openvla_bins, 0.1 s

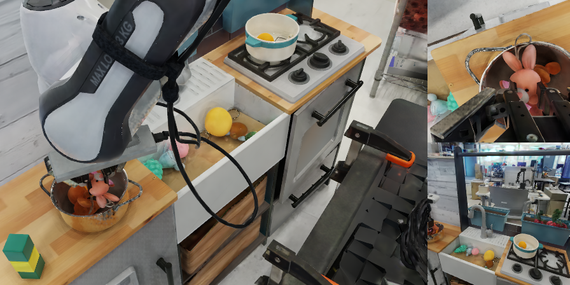R -192 69 747, -3 67 74, -89 32 -32, 22. Camera 823, 0 -69 -72

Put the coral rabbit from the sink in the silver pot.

129 129 130 128 128 128 1
